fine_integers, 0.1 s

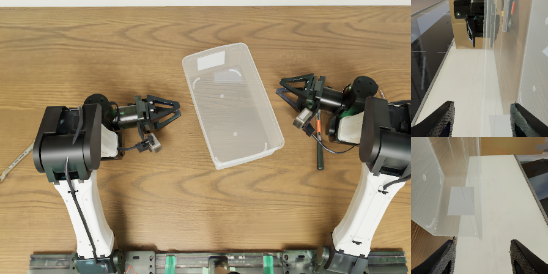R 433 -168 104, 32 95 -1, 2 0 100, 44. L 370 105 105, 16 -99 0, 0 0 -100, 45. Camera 26 35 898, 32 -1 -95, -1 -100 0
43255,-16849,10376,3603,20623,20504,4442,37023,10513,10469,-1828,21365,-21378,4508

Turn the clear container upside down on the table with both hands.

42559,-15050,9603,2829,21010,20893,4394,37083,8374,9149,-936,21843,-21848,4385
